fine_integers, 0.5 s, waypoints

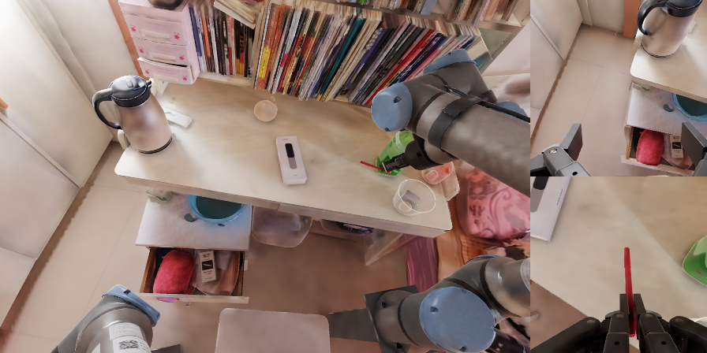R 382 -408 186, 34 9 -94, 24 -97 -1, 7. L 376 447 416, 47 -2 -88, 1 -100 2, 88. Camera 57 42 770, 49 -15 -86, -17 -98 7
38209,-40761,18585,-30172,-3683,-5453,670,37577,44724,41587,30281,216,7614,8755

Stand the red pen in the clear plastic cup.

27993,-56731,19314,-31273,-3320,2796,0,37579,44726,41591,30281,216,7614,8760
